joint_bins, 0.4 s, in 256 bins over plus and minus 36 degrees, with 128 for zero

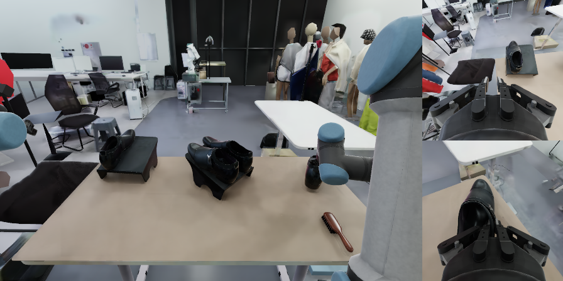R joints -195 -64 122 -179 -104 12, 607 -496 76, 43 -36 -83, -54 -84 8, 9. L joints -173 -106 130 -161 -92 11, 471 596 326, 72 6 -69, -3 -99 -12, 22. Camera -120 2 583, 90 0 -45, 0 -100 0

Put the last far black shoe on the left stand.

128 119 126 139 128 128 0 128 128 128 128 128 128 67
